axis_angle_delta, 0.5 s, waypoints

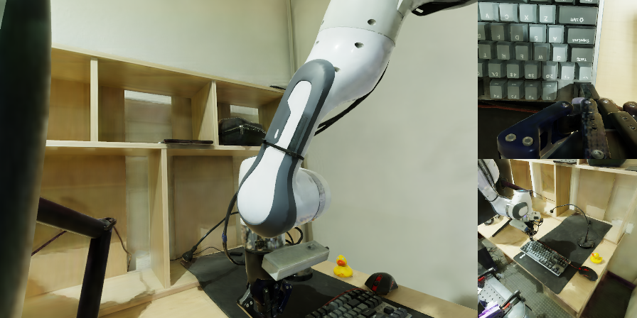R 517 87 57, -2 1 -100, 2 100 1, 1. Camera 148 390 367, 82 -56 7, -56 -83 -5

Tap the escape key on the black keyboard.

position: 0.7 -0.2 -1.2; rotation: -0.55 -0.64 -0.53 1.0; gripper: 0.1
